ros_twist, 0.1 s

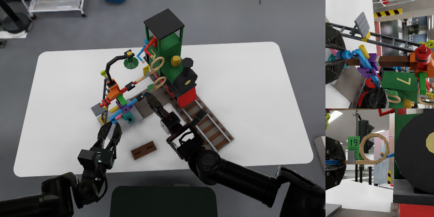R 516 58 137, 78 62 1, 2 0 -100, 8. L 414 181 104, 95 -16 -26, -17 -99 -1, 16. Camera 161 -12 856, 39 1 -92, 0 -100 -1

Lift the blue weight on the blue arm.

right_twist: {linear: {x: 0.000, y: 0.000, z: 0.000}, angular: {x: -0.05, y: -0.01, z: -0.24}}
right_gripper: {position: 0.000}
left_twist: {linear: {x: 0.000, y: 0.000, z: 0.000}, angular: {x: 0.00, y: 0.00, z: 0.00}}
left_gripper: {position: 0.000}
